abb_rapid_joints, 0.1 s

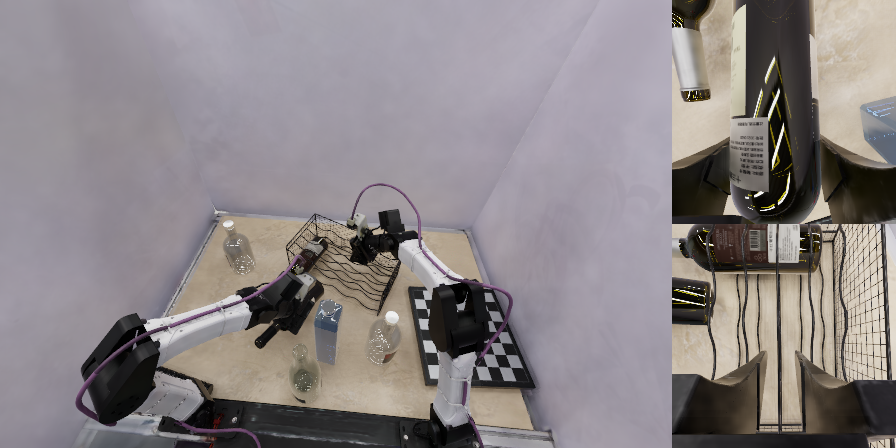R joints 17 117 98 -29 -34 -33, 468 -69 147, 33 71 -62, 90 -43 -1, 30. L joints -39 83 50 -27 -10 -7, 263 123 82, 48 -18 -86, -46 -88 -8, 74. Camera -94 -27 873, 70 3 -72, 8 -100 3
T_ROB_R: MoveAbsJ [17.5,117.3,97.9,-29.1,-34.2,-33.3], vmax, fine, tool0;
T_ROB_R: g_MoveTo 30.5;
T_ROB_L: MoveAbsJ [-38.9,82.7,50.1,-27.1,-9.8,-7.3], vmax, fine, tool0;
T_ROB_L: g_MoveTo 73.8;

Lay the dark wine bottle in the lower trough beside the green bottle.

T_ROB_R: MoveAbsJ [17.4,117.0,97.5,-29.3,-34.2,-33.3], vmax, fine, tool0;
T_ROB_R: g_MoveTo 30.3;
T_ROB_L: MoveAbsJ [-38.2,85.6,54.2,-26.8,-10.4,-6.6], vmax, fine, tool0;
T_ROB_L: g_MoveTo 33.0;
